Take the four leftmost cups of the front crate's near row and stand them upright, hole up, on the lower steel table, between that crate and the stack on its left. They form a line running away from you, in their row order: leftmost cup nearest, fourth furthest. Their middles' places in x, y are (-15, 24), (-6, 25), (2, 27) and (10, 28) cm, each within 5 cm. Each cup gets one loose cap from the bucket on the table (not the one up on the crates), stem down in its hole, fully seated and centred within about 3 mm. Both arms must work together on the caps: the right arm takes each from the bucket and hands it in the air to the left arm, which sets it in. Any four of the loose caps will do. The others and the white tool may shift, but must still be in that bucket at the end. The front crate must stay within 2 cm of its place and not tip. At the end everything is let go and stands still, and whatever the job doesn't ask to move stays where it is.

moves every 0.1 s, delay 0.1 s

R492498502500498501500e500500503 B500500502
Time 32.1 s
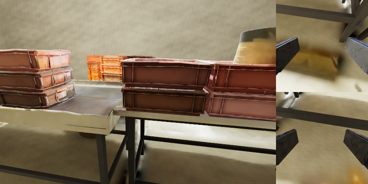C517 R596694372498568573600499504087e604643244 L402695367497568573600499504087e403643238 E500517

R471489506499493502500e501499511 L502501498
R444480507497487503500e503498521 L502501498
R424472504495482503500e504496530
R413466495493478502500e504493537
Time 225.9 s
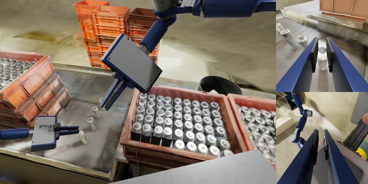C545 R477572310444553436571570495008e575508319 L424657339583545533537501407014e360617242 E488546

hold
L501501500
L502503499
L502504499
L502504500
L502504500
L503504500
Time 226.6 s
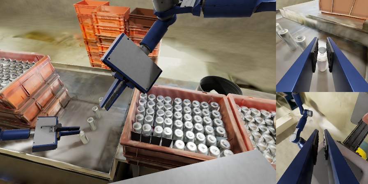C545 R477572310444553436571570495008e575508319 L425658339583545533537501407014e361617242 E488546

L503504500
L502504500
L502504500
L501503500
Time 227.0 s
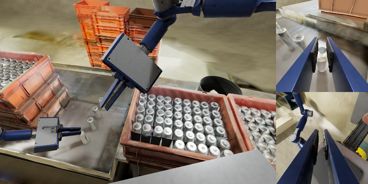C545 R477572310444553436571570495008e575508319 L426660339583545533537501407014e362618242 E488546

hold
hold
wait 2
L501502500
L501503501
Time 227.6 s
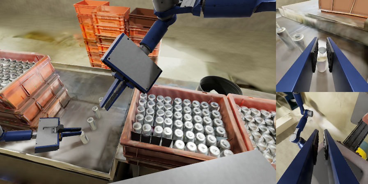C545 R477572310444553436571570495008e575508319 L426660339583545533537501407014e362618242 E488546

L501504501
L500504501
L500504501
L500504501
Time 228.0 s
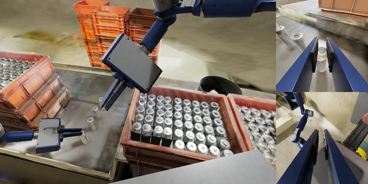C545 R477572310444553436571570495008e575508319 L427662339583544533537500407014e363618243 E488546

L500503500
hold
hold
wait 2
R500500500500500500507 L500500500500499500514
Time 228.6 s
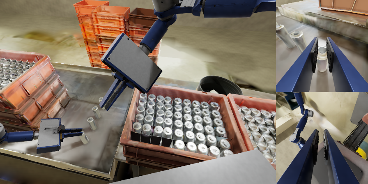C545 R477572310444553436571570495008e575508319 L426663339583545533537500407014e363619243 E488546

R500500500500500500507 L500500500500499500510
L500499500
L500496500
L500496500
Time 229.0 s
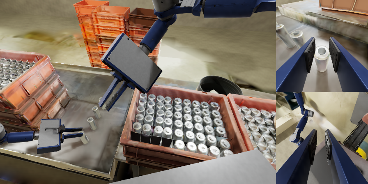C545 R477572310444553436571570495015e575508319 L427663339583544534537500407025e363619243 E488546

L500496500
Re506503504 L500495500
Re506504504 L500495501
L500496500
